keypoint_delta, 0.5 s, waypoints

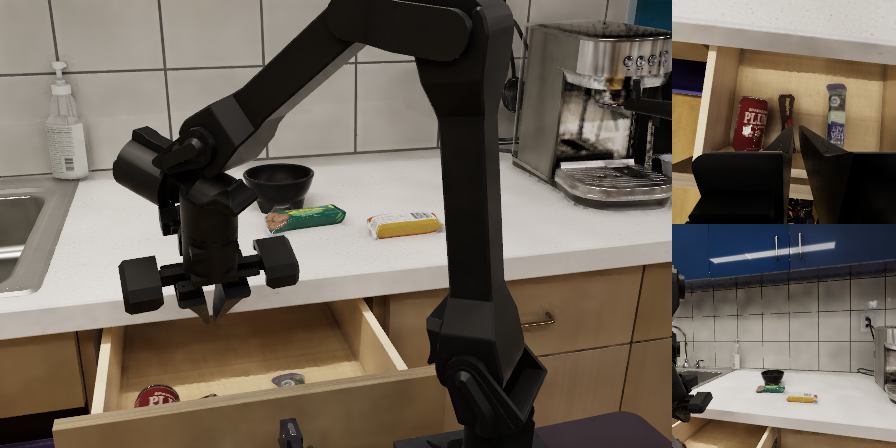R -144 369 695, -12 92 38, 94 -3 35, 6. Camera 572, 0 35 94, 100 0 0

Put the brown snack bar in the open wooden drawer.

R515553520417496432533521483
